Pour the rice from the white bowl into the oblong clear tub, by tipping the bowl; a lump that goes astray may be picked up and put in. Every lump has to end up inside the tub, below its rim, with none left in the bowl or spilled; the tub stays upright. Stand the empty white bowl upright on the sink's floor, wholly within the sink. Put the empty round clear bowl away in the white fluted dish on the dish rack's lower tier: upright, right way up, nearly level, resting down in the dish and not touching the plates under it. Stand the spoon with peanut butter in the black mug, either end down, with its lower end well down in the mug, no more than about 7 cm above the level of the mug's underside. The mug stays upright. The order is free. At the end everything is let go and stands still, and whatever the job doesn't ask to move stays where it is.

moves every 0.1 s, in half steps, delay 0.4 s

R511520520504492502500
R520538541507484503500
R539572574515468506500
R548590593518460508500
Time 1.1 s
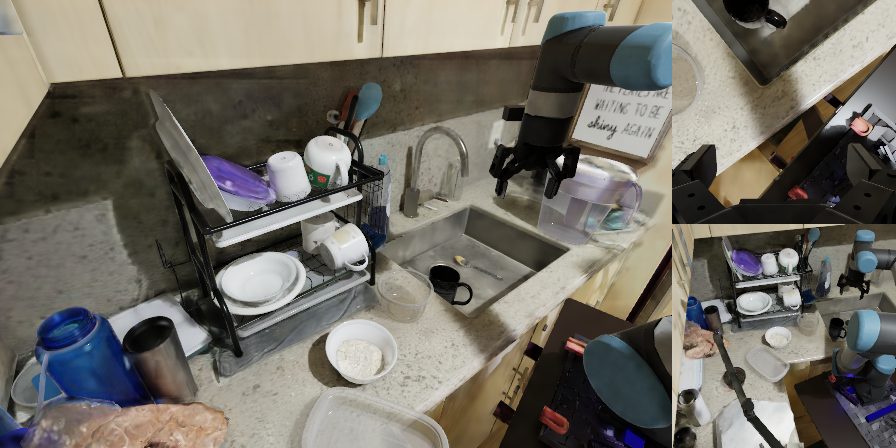C531 R594581395501600498600498494085

R556606605521454507500
R554606605521456507500
R555606603521456507500
R555606603520456508500
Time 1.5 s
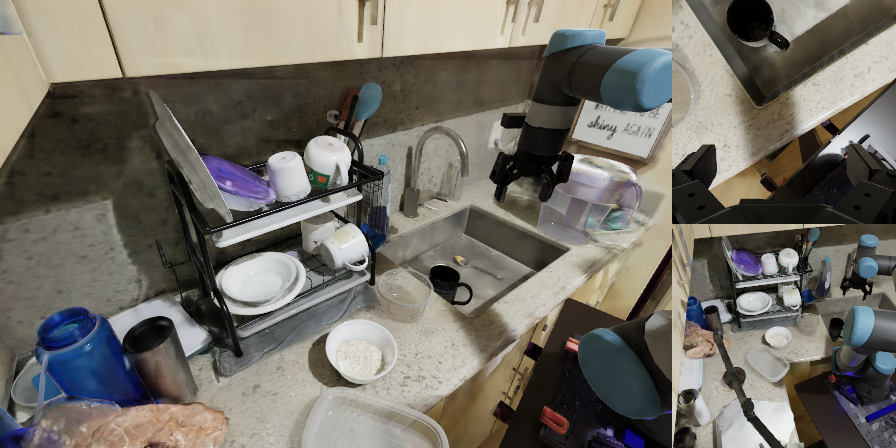C531 R599591407498600507599501511085

R555606603520454508500
R553608602520454508500
R544590581517462507500
R533572561511472505500
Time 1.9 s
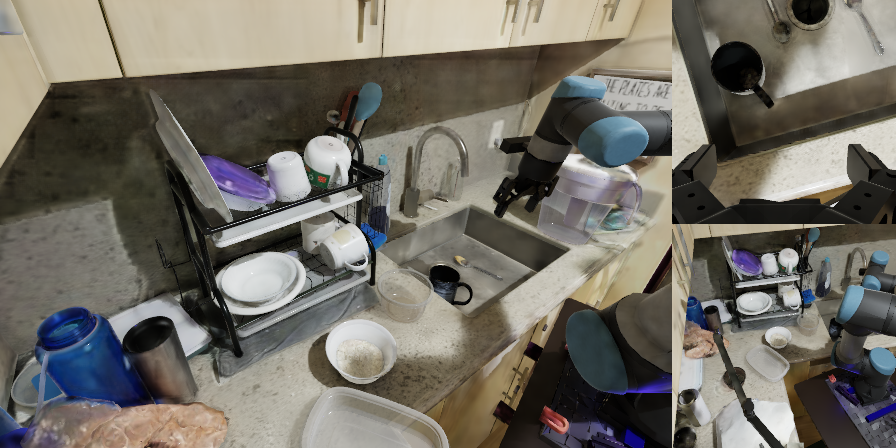C531 R609609427490598519592502539085

R516538528506486502500
R507520509
R500504496
R500504496
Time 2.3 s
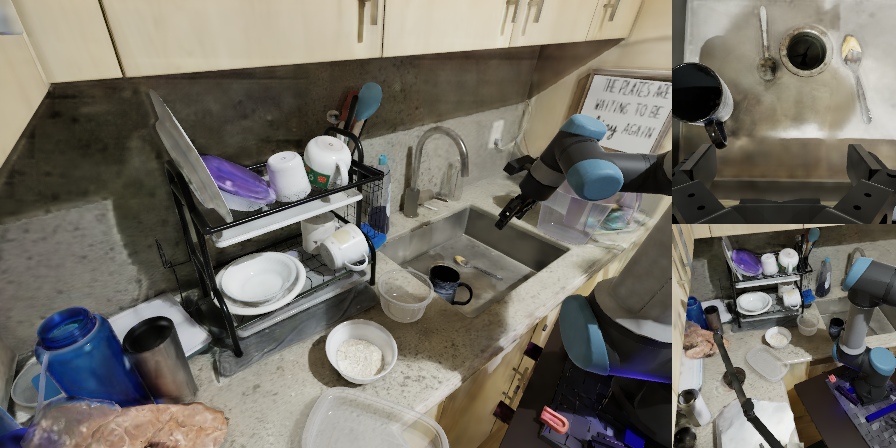C531 R617624442481594527581500559085

R500504496
R500504496
hold
hold
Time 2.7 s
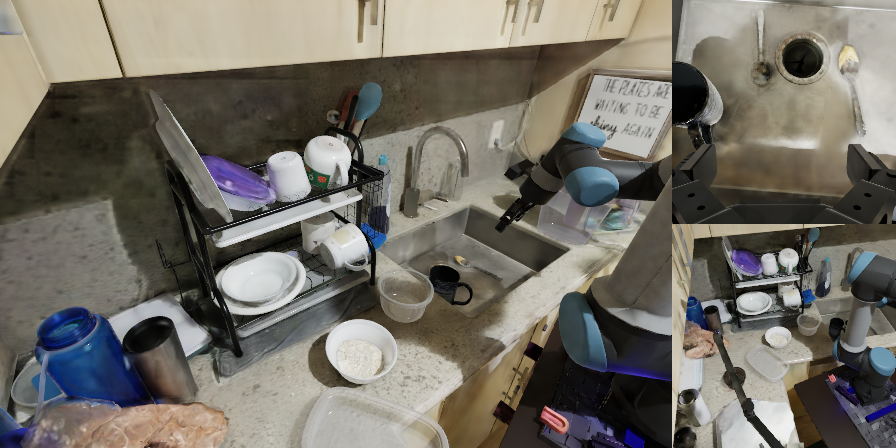C531 R619627445479594528578499562085

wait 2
R508516512499498502493
R518534525499494502493
R537568548503488503480
R548588563505486504486
R555604570505486504475
R554604570503486503487
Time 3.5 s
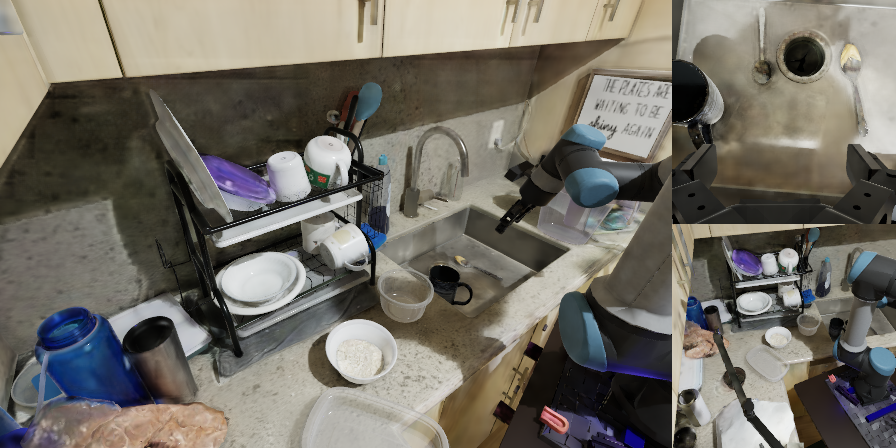C531 R620631446478594526577501563078

R551610566503486503480
R549612565503488503491
R547618560504492502487
R544618557504494502494
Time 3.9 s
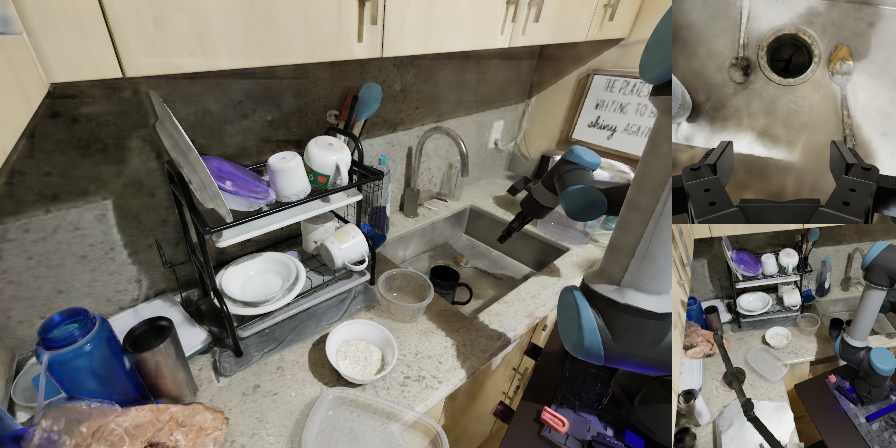C531 R628646456474593527572501569058

R540622551502496501493
R537624548
R529602536
R522578526
